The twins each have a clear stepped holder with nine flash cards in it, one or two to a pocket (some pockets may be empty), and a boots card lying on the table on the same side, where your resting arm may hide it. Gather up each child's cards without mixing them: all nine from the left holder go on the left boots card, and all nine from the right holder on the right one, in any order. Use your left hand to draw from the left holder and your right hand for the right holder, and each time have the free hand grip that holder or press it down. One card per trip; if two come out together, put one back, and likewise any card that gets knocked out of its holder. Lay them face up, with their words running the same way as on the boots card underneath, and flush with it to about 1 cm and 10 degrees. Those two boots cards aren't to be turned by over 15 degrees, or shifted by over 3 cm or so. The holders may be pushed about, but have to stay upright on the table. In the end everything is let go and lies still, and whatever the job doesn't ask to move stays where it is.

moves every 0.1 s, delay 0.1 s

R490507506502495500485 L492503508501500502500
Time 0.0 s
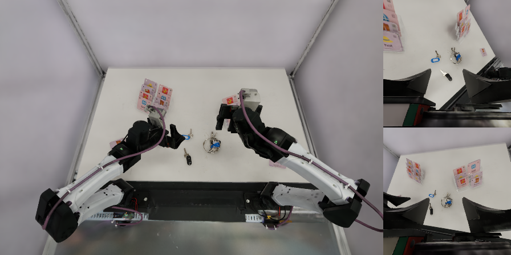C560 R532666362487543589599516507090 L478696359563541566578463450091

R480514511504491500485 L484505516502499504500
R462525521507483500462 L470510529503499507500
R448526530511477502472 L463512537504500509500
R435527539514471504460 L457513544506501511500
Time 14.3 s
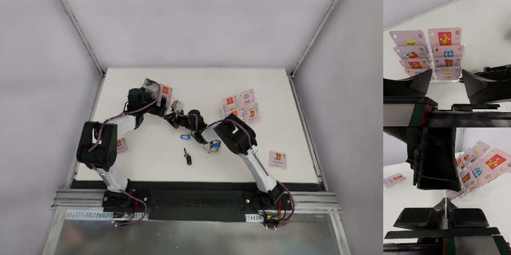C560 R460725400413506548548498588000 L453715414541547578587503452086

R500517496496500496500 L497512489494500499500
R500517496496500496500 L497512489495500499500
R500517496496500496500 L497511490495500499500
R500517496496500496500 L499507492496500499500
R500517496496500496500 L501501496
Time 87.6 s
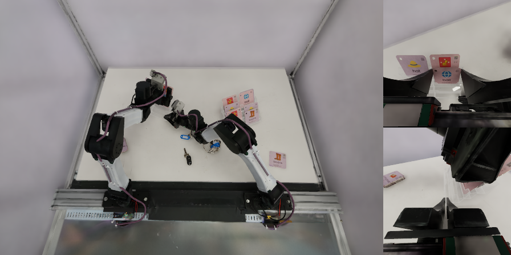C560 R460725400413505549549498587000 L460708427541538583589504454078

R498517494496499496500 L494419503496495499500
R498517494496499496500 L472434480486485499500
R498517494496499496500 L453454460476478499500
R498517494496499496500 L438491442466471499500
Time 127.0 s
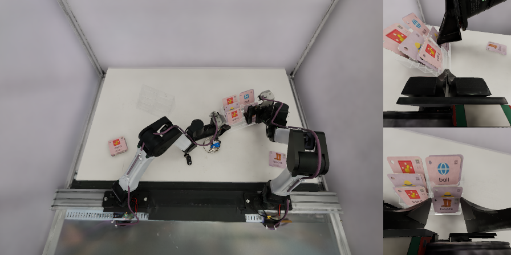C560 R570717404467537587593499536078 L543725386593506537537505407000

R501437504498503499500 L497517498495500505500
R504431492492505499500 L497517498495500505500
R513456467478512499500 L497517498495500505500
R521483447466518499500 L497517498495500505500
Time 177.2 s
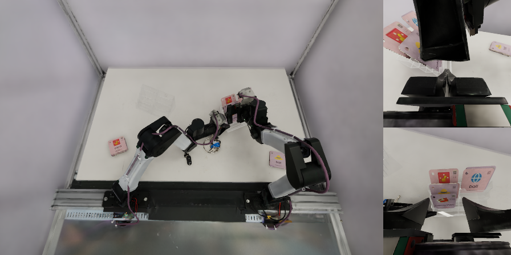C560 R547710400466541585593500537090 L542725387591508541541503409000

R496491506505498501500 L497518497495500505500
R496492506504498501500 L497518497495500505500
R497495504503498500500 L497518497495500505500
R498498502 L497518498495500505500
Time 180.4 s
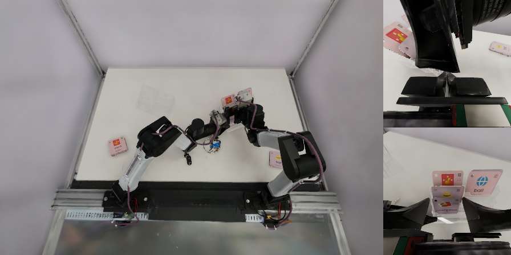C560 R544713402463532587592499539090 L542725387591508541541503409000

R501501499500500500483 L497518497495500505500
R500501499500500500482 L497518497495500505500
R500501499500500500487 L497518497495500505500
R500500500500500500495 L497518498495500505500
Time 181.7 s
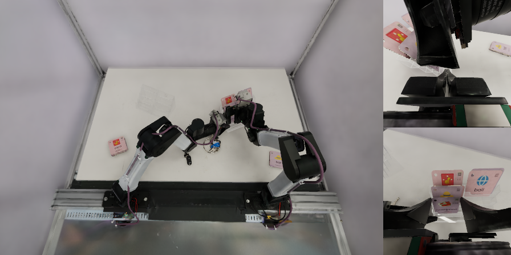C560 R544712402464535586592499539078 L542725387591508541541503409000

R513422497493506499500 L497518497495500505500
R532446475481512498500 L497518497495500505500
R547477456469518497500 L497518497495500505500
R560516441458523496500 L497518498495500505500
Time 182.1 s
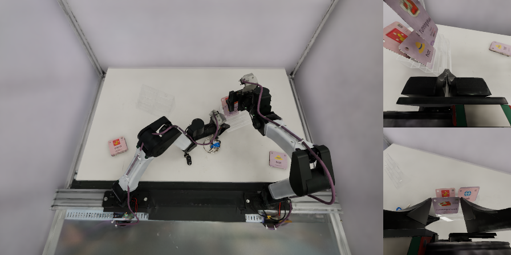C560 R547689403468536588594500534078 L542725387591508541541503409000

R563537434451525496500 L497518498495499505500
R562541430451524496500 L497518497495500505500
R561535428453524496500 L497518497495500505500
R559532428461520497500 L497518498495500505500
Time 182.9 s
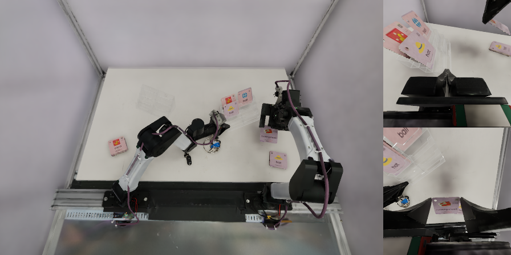C560 R586707372505588547599503484078 L542725387591508541541503409000

R541533442483502499500 L497518498495500505500
R523533461489498500500 L497518498495499505500
R509533477493495500500 L497518498495499505500
R500526491498494500500 L497518497495500505500
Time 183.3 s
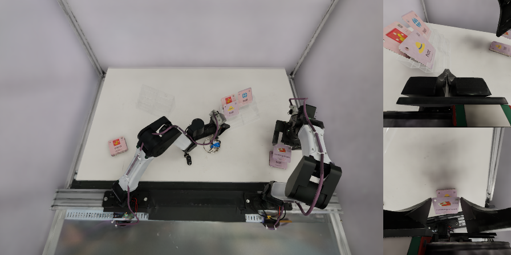C560 R600719355510595529596498474078 L542725387591508541541503409000

R499520501501494500500 L497518498495500505500
R500514504502495500500 L497518498495500505500
R499511504501496501500 L497518497495500505500
R498506503501496501500 L497518497495500505500
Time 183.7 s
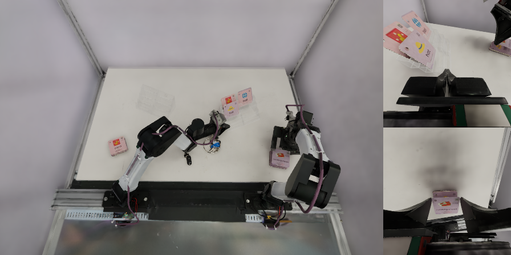C560 R600725353510595529597497476078 L542725387591508541541503409000

R497503502500496501500 L497518497495500505500
R497502501500497501500 L497518498495500505500
R496501499499497502500 L497518498495500505500
R496502498499497502500 L497518498495500505500
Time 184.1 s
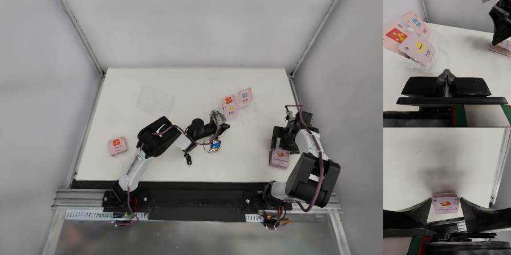C560 R600726354511595530597496476078 L542725387591508541541503409000

R496502498498497502500 L497518497495500505500
R496502498499497502500 L497518498495499505500
R496501498499497502500 L497518498495499505500
R497500498 L497518498495500505500
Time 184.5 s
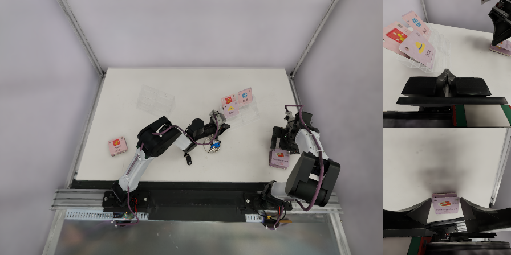C560 R600727354510595530597497478078 L542725387591508541541503409000

R497500498 L496518498495500505500
R498500498 L496518498495500505500
R499500497 L497518497495500505500
R499500498 L497518497495500505500
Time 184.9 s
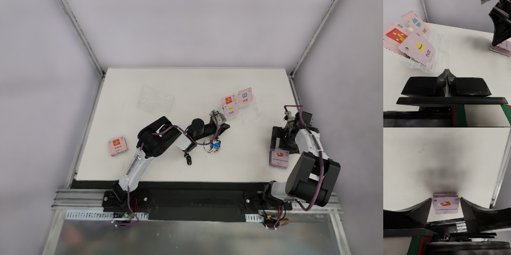C560 R599727355508595530598498480078 L542725387591508541541503409000

R500500498 L497518497495500505500
L497518498495500505500
L497518498495499505500
L497518498495499505500
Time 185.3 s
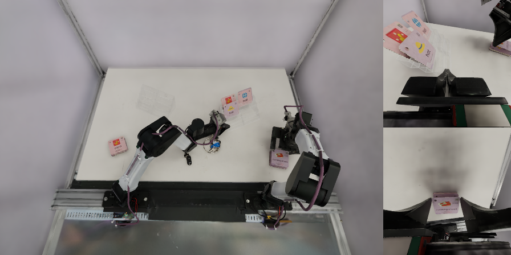C560 R599727354508595529598498480078 L542725387591508541541503409000

L497518497495500505500
R500499500500501500514 L496518498495500505500
R500499500500501500508 L496518498495500505500
R500499500500501500505 L497518497495500505500
L497518497495500505500
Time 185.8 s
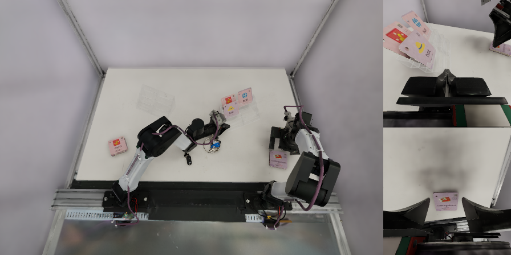C560 R599727354508595529598498480088 L542725387591508541541503409000

L497518497495500505500
L497518498495500505500
L497518498495500505500
R500485501 L497518498495500505500
R500471502 L497518498495499505500
R486456516507496500500 L497518498495499505500
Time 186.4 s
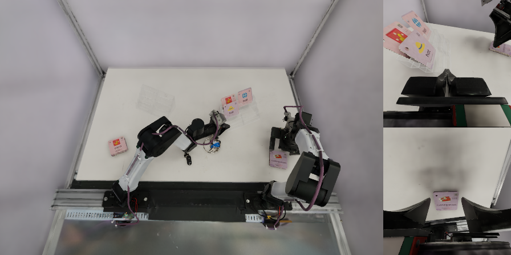C560 R599727353507596528598498480085 L542725387591508541541503409000

R473445532515491499500 L497518498495500505500
R453449545522486500500 L497518498495500505500
R440456552525483502500 L497518498495500505500
R435463558527482504500 L497518497495500505500
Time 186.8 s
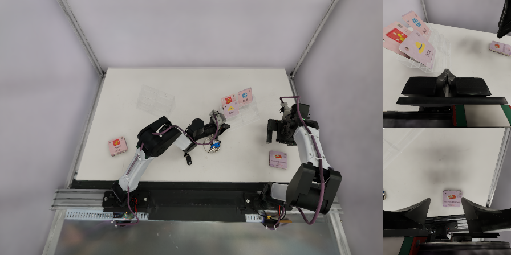C560 R590714360505592539600499490085 L542725387591508541541503409000

R436463567531482504500 L497518497495500505500
R435461574535482504500 L497518497495500505500
R434460579537482505500 L497518497495500505500
R433463580538482505500 L497518498495500505500
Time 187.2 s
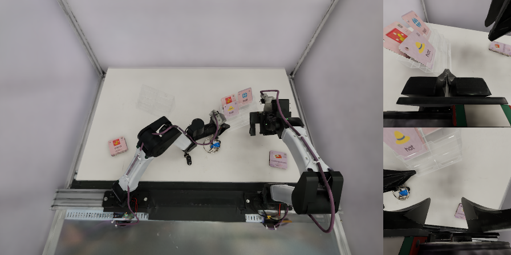C560 R570708373492581558599501512085 L542725387591508541541503409000

R432467580537482505500 L497518498495500505500
R440476574533485505500 L497518498495500505500
R448484567529487505500 L497518498495499505500
R465492553522492504500 L497518498495499505500
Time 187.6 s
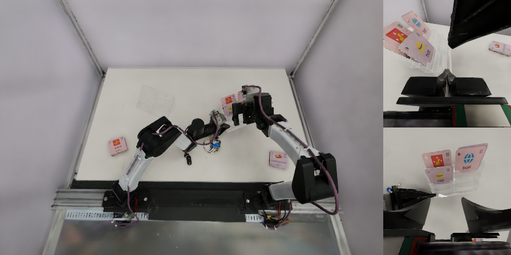C560 R552705391477564573595500530085 L542725387591508541541503409000

R476495542517495503500 L497518497495500505500
R485491529514497502500 L497518498495500505500
R489487520511498502500 L496518498495500505500
R490486514510498502500 L497518497495500505500
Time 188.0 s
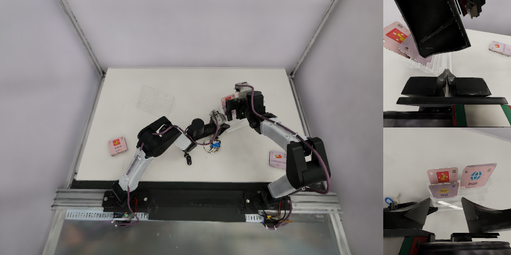C560 R547708399474557578594499533085 L542725387591508541541503409000

R491488511508498501500 L497518497495500505500
R492489510507498501500 L497518497495500505500
R492491509506498501500 L497518498495500505500
R493492508506498501500 L497518498495500505500
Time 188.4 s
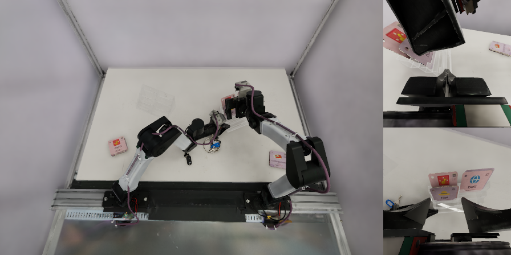C560 R546707401473554580594499533085 L542725387591508541541503409000

R495494506504498500500 L497518498495500505500
R497496504503499500500 L497518497495500505500
R499498502 L497518498495499505500
L497518498495499505500
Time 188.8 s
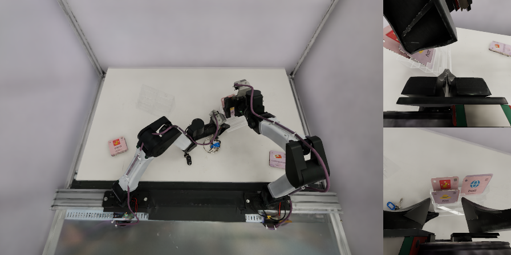C560 R544705403471550582594498534085 L542725387591508541541503409000

L497518498495500505500
L497518498495500505500
L496518498495500505500
R499502500498499499500 L497518497495500505500
R498503501497499499500 L497518497495500505500
R497504503 L497518497495500505500
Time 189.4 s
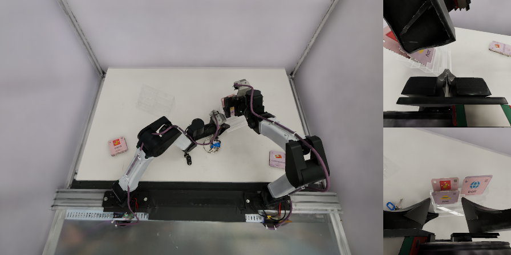C560 R544705403471550582594497535085 L542725387591508541541503409000

R497502505 L497518498495500505500
R496499507 L497518498495500505500
R496497508 L497518498495500505500
R496496508 L497518498495499505500
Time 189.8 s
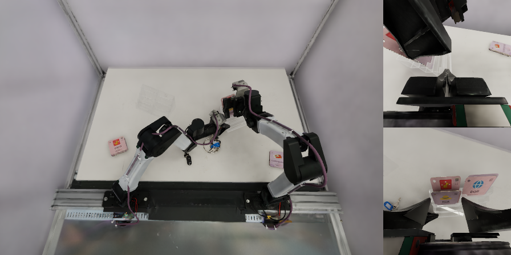C560 R544708404471552580594498535085 L542725387591508541541503409000

R496496508 L497518498495499505500
R497495509 L497518497495500505500
R497493510 L496518498495500505500
R498491509 L496518498495500505500
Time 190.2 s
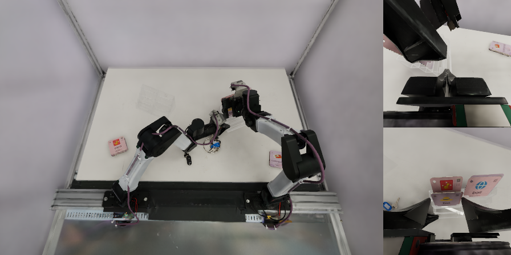C560 R543710405471554579593498536085 L542725387591508541541503409000

R498489508503500501500 L497518497495500505500
R498489507503500501500 L497518497495500505500
R498489507503500501500 L497518497495500505500
R498489507503500501500 L497518498495500505500
R498489507503500501500 L497518497495500505500
R498489507503500501500 L497518498495500505500
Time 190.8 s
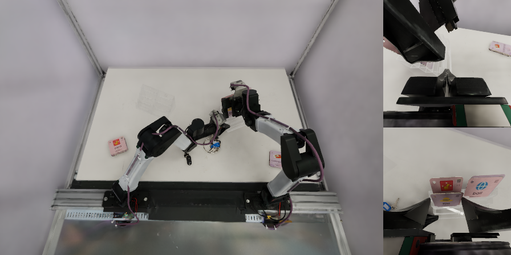C560 R543710405471554579593498536085 L542725387591508541541503409000

R499491506 L497518498495499505500
R500495503 L497518498495499505500
R500498501 L497518497495500505500
L496518498495500505500
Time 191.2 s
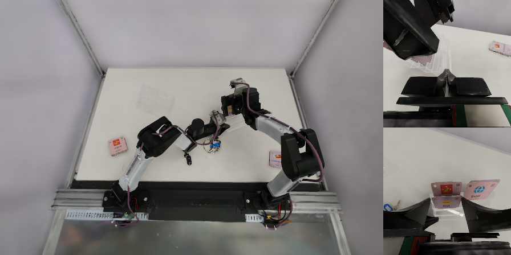C560 R542708407470552580593497536085 L542725387591508541541503409000

L496518498495500505500
L497518497495500505500
R501500500500501500488 L497518497495500505500
R501500500500501500488 L497518497495500505500
R501501500500501500491 L497518498495500505500
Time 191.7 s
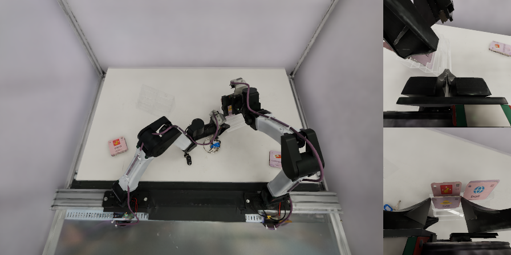C560 R542708407470552580593497536080 L542725387591508541541503409000

R500501499500500500495 L497518498495500505500
R500501499500500500495 L497518498495500505500
R500501499500500500495 L497518497495500505500
R500498499500500500505 L497518498495499505500
R501496499 L497518498495499505500
R499489502 L497518498495500505500
R498482505 L497518498495500505500
R499467507498501500500 L497518498495500505500
R500459506495502500500 L497518497495500505500
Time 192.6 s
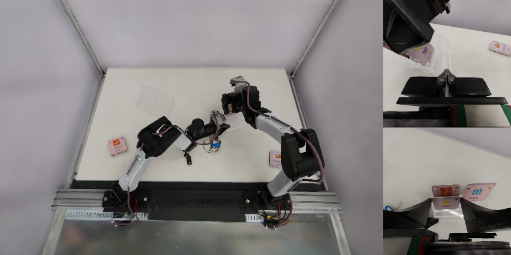C560 R542706408470551581593497536078 L542725387591508541541503409000

R521470481483509498500 L497518497495500505500
R542485455471515498500 L497518497495500505500
R563513430459522496500 L497518498495500505500
R576526417453527496500 L497518498495500505500
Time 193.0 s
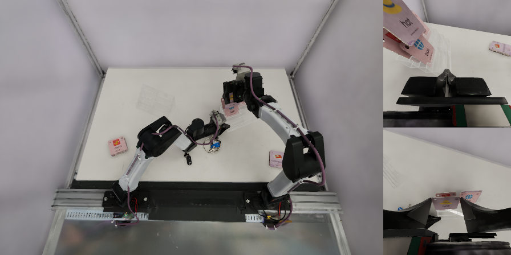C560 R543690409473555579595500532078 L542725387591508541541503409000

R580533411451529495500 L497518498495500505500
R577539407449529496500 L497518498495500505500
R573540405454525496500 L497518497495499505500
R570538404460521497500 L497518497495499505500
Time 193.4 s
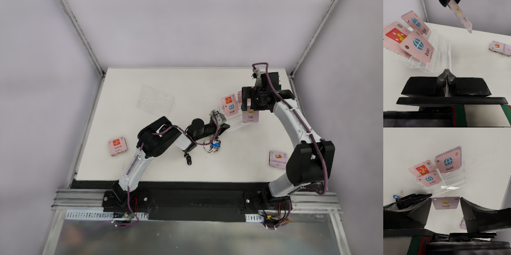C560 R565696392493582557600505506078 L542725387591508541541503409000

R568538405467516497500 L497518498495500505500
R565539403471513498500 L496518498495500505500
R557539409474509498500 L496518498495500505500
R550538417477506499500 L497518497495500505500
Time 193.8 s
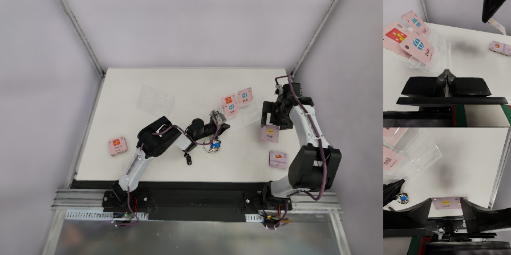C560 R588706372504594534599502483078 L542725387591508541541503409000

R530541437482501500500 L497518498495500505500
R515544453485498501500 L497518497495500505500
R503537470490496501500 L497518497495500505500
R499529481494497501500 L497518498495499505500
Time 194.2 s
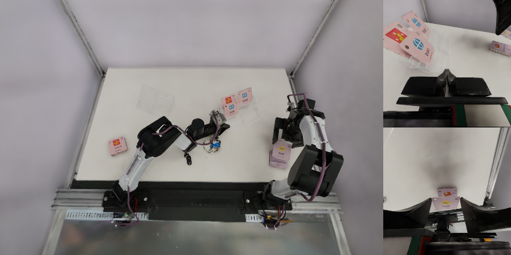C560 R599717357506598521597499477078 L542725387591508541541503409000

R499523485495498501500 L497518498495499505500
R498521484494499501500 L497518498495500505500
R497517482493499502500 L496518498495500505500
R497514481492499502500 L497518498495500505500
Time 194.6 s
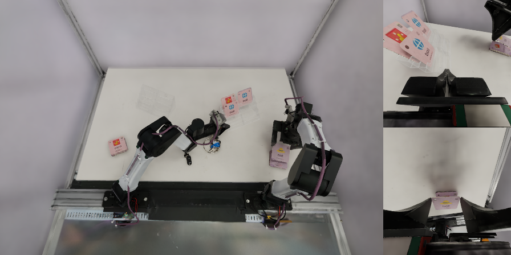C560 R599722358507597523598498479078 L542725387591508541541503409000

R497511480492500502500 L497518497495500505500
R496511479492500502500 L497518497495500505500
R496511478492500503500 L497518497495500505500
R496511477491500503500 L497518498495500505500
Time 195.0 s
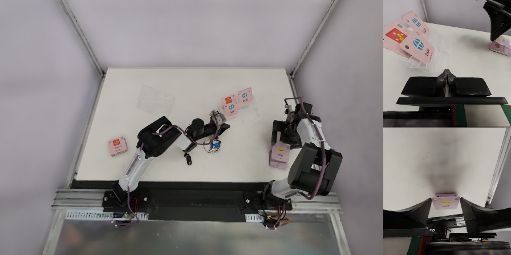C560 R600723358507597523598498479078 L542725387591508541541503409000

R495509479492500502500 L497518498495500505500
R496505484493500502500 L497518498495500505500
R497503488495500501500 L497518498495499505500
R499501493497500501500 L497518498495499505500
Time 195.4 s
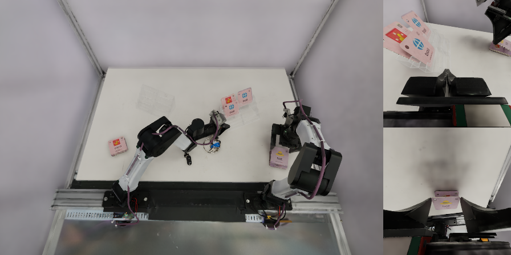C560 R599725355505598518598498480078 L542725387591508541541503409000

R500500496 L497518497495500505500
R501500498 L497518498495500505500
L497518498495500505500
L497518497495500505500
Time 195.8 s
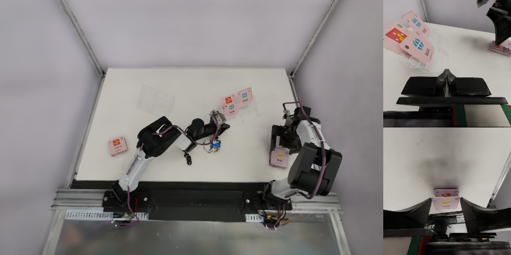C560 R598725353505599516598499480078 L542725387591508541541503409000

L497518497495500505500
L497518497495500505500
R500500501500500499514 L497518498495500505500
R500500501500500500513 L497518498495500505500
R500500501500500500510 L497518498495500505500
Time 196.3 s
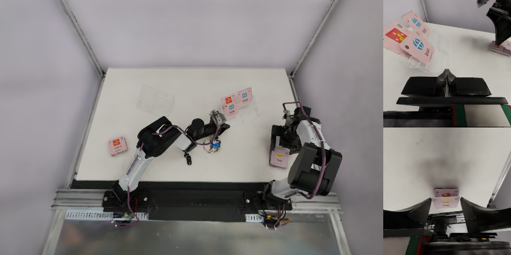C560 R598725353505599516598499480084 L542725387591508541541503409000

L497518497495500505500
L497518498495499505500
L497518498495499505500
R499484502 L497518498495500505500
R499469503502500500500 L496518498495500505500
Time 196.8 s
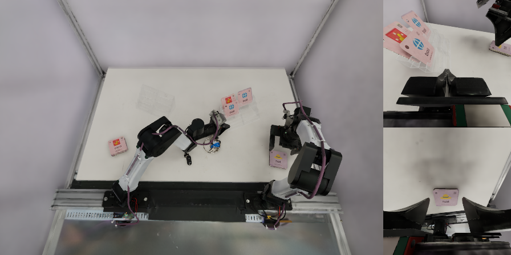C560 R598725353505599515598499480090 L542725387591508541541503409000

R484456518511495500500 L496518498495500505500
R470446535521491501500 L497518497495500505500
R450448551531485502500 L497518497495500505500
R437451561537482505500 L497518497495500505500
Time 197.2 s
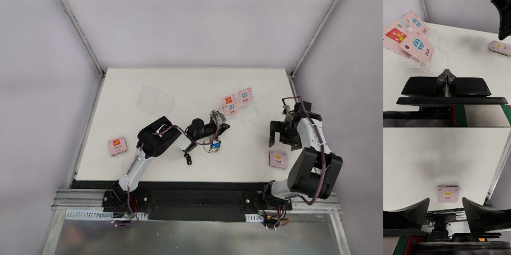C560 R595716356505597522599498486090 L542725387591508541541503409000

R431457570542481507500 L497518498495500505500
R431461575545482508500 L497518498495500505500
R430465577546481509500 L497518498495500505500
R429465578546481509500 L497518498495499505500
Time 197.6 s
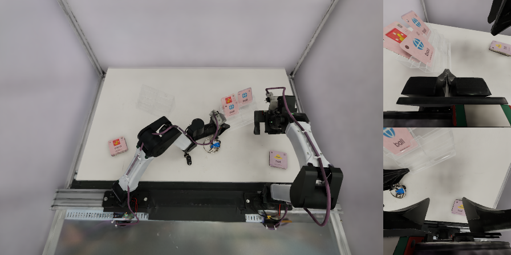C560 R576708372494585552600502508090 L542725387591508541541503409000

R429462581548480510500 L497518498495499505500
R428460583549480510500 L497518497495500505500
R435467578544482510500 L497518498495500505500
R441470572539485509500 L496518498495500505500
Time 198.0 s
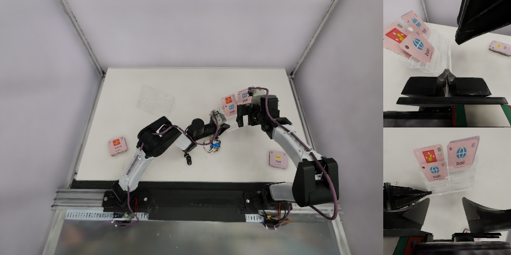C560 R559706387479565573597502526090 L542725387591508541541503409000

R457473558531490508500 L497518497495500505500
R468476546524493507500 L497518497495500505500
R479472530519495506500 L497518497495500505500
R484470521515496505500 L497518498495500505500
